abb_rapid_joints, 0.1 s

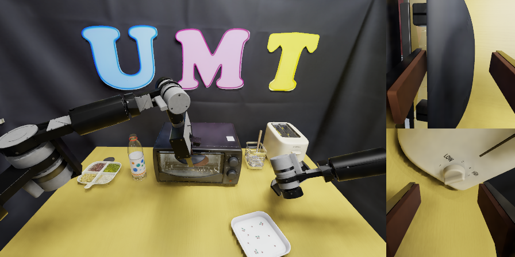R joints 6 77 -30 -90 34 90 68, 742 -417 61, 79 -46 -40, -2 -68 73, 42. L joints -13 103 -7 -54 -92 85 26, 674 10 180, 21 -22 -95, -97 4 -22, 45. Torso joints 440. Base. Camera 122 2 582, 89 0 -45, 0 -100 0
T_ROB_R: MoveAbsJ [6.0,77.4,-29.9,-89.6,33.9,90.1,68.1], vmax, fine, tool0;
T_ROB_R: g_MoveTo 41.9;
T_ROB_L: MoveAbsJ [-13.2,102.5,-7.0,-54.1,-91.6,84.5,25.7], vmax, fine, tool0;
T_ROB_L: g_MoveTo 44.6;
Set_torso [440.0];
Set_base [0.0,0.0,0.0];

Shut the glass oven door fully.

T_ROB_R: g_MoveTo 40.2;
T_ROB_L: MoveAbsJ [-13.2,103.1,-7.2,-51.5,-92.4,84.8,27.8], vmax, fine, tool0;
T_ROB_L: g_MoveTo 44.9;
